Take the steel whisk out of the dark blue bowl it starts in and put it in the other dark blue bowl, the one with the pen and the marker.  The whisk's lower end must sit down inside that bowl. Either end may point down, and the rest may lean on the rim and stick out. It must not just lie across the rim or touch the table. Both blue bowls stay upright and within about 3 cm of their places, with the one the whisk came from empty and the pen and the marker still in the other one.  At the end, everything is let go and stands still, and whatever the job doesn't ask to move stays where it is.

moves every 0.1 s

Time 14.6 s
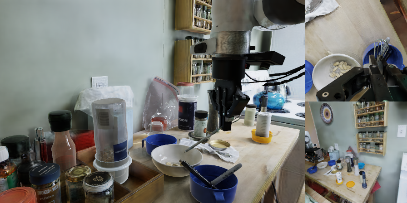C511 R544540364502600499522499402009e644413354

R522497465501520497491
R523497462501521497491
R524497461501522496491
R522497465501520496491
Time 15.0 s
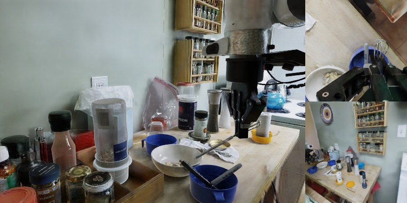C511 R549540353505600499503498400009e648413351

R520506465502519497491
R519515465502518497491
R515514474501514497491
R506521484501509499491
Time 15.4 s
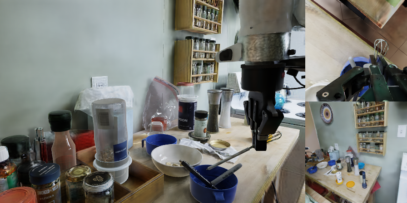C511 R555544345507600499489500401009e650414350

R498527492500506500491
R496524495500504499491
R494527495500503498491
R492525496500503498491
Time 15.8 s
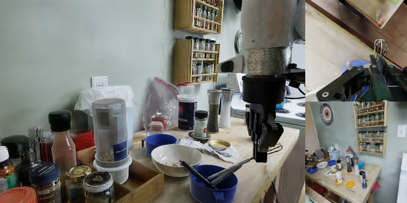C511 R554550344506600498487499401009e645413351

R491522497500503498491
R491521498
R491518498
R491516498
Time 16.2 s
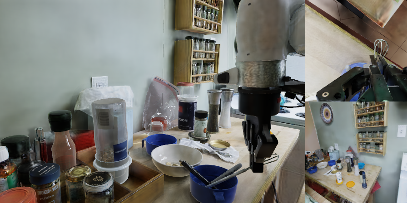C511 R553555344506600497485498401009e638413353

R491513497
R491512497
R490511497
R490511497
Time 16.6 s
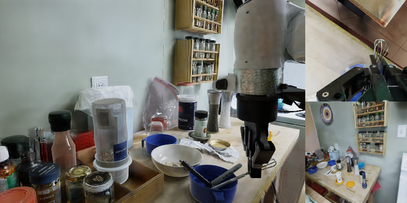C511 R553559345506600498485499401009e634413354

R490510496
R491508496
R491505496
R492503496
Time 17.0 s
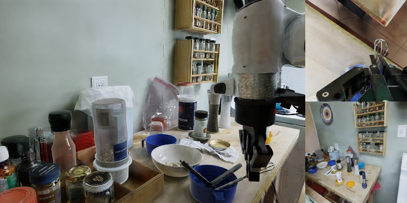C511 R552560345507600497485499401009e632413355

R492502496
R493502496
R493502496
R495502497
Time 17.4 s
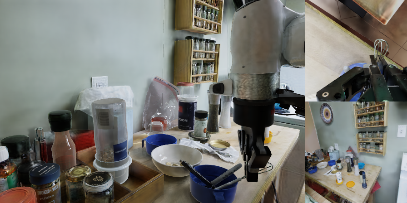C511 R551560344507600498485499401009e630413355

R497501497
R499501499
hold
hold
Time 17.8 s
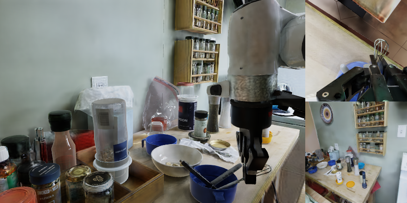C511 R550561343507600498484499401009e628414356

R502499501
R502499501
R502499501
R502499501
R502499501
R502499501
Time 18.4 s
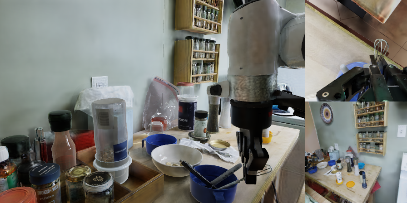C511 R550561343508600498484500401009e628414356

R501499501
R501499501501499500523
R501499501501499501523
R501499501501500501523
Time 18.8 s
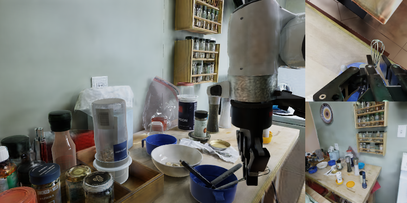C511 R551561343508600499485500401023e628414356

R500499501500500501513
hold
hold
hold
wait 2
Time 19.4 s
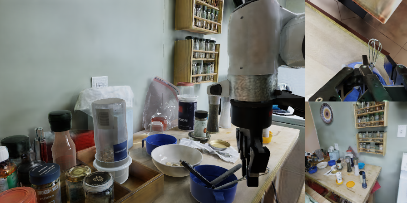C511 R550561343508600499485500401032e629414356

hold
hold
hold
R500477500
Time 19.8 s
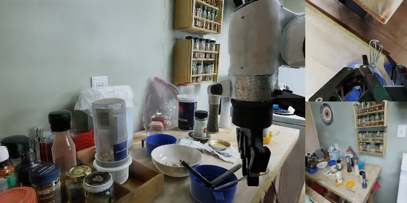C511 R551560344507600499484500401032e631414355

R500453499
R500431498
R499416496
R500434495
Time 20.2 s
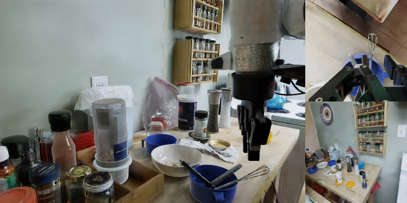C511 R550544345507600500483502401032e643413351

R501459494
R503483495
R502497495497499498500
R502502495497499497500
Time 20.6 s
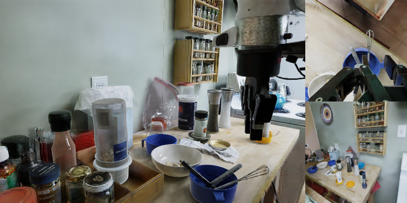C511 R550536345505600502484502401032e652414349

R502503495497499497500
R500503495497499498500
R499502496498499498500
R498501497
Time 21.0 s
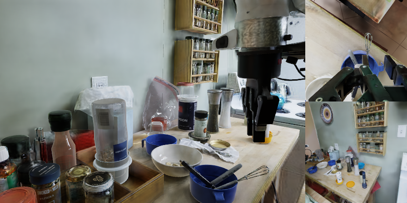C511 R551537344507600500484501401032e651414349

R497500498
R496498498
R497498499
R498498500
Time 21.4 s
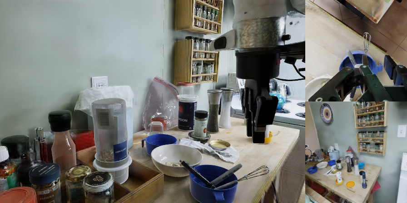C511 R551537343508600499485500401032e650414350

hold
hold
hold
hold
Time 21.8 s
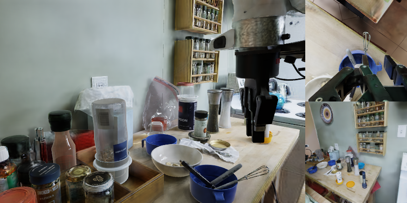C511 R550537343508600499485500401032e650414350

hold
hold
hold
hold
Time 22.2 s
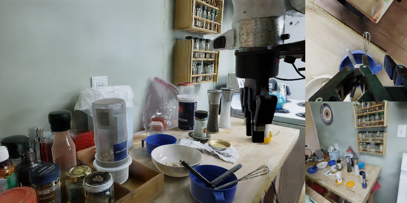C511 R550537343508600499485500401032e650414350

hold
hold
hold
hold
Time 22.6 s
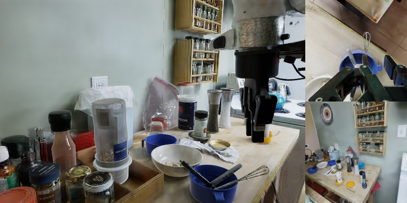C511 R550537344508600499485500401032e650414350

done
